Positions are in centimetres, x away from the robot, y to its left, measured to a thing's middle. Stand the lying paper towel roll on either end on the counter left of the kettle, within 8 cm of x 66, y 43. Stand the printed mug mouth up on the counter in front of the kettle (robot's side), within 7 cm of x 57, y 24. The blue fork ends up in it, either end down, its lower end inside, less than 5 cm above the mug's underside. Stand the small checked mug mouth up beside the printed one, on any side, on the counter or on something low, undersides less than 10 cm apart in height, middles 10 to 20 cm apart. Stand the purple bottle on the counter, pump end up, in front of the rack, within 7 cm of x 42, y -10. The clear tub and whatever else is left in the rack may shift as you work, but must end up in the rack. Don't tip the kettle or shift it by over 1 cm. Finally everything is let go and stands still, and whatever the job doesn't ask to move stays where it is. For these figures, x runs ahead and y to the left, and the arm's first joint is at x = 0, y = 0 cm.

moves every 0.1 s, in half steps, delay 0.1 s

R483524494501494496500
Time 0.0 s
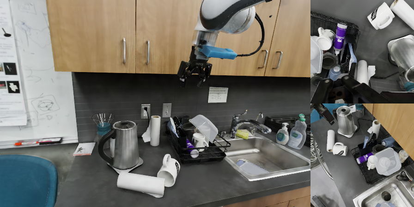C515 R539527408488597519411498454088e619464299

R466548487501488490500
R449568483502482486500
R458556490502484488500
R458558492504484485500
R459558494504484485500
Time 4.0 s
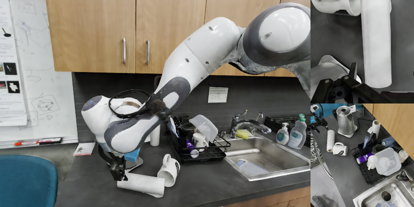C515 R479612383528591531478538410088e562491339

R477514511505494491500
R481510511505494491500
R481508511505494491500
R483508510505494491500
R483508510505494491500
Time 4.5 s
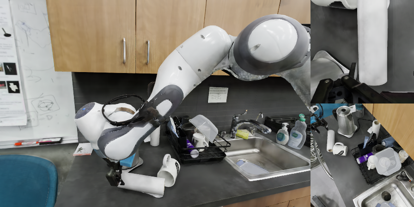C515 R476616383530590532481538410088e558496339

R488504512505496493500
R490500514505496493500
R494494513503498495500
R494492513503498495500
R496490513503498495500
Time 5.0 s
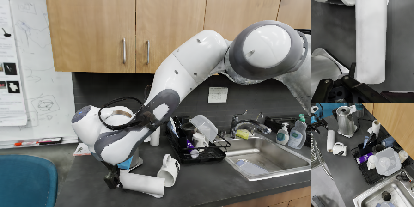C515 R475617382530590533483539409088e556498339

R498492512503498495500
R497494510503498495500
R497498507
hold
hold
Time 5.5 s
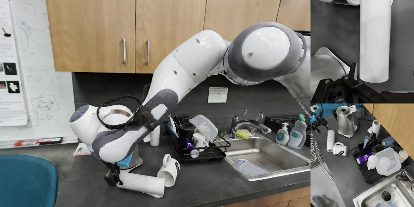C515 R474616384532588534485541410088e555499339

hold
hold
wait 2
R512524512
R523548523
R529568530
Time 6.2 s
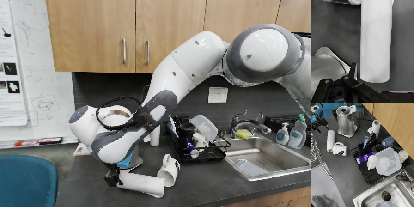C515 R475617385533588535485541410088e555500340

R533584534
R533590534
R530578528497502505500
R525566523497504507500
R514540512499504506493
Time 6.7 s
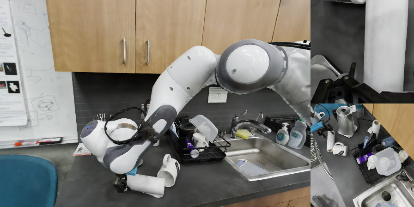C515 R481631392535587535486542410088e553505343

R505520503499502508493
R499508496499502508495
R497502494499502508500
R499502494499502506500
R501502494499504506500
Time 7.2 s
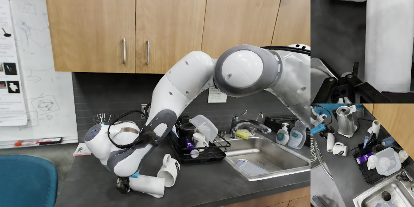C515 R482634393534587535486541410081e553507344

R503502495499504506500
R505502495
R505498495
R505494495
R503492495500500500460
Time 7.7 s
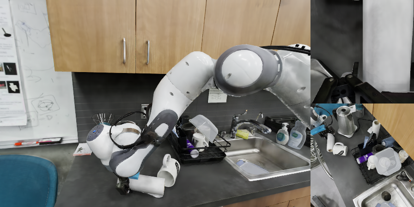C515 R482636393532588534484540410081e553506345

R502494498502498500460
R500496500502498500460
R500500500500500500460
R500504500500500500460
R500504502500500500460
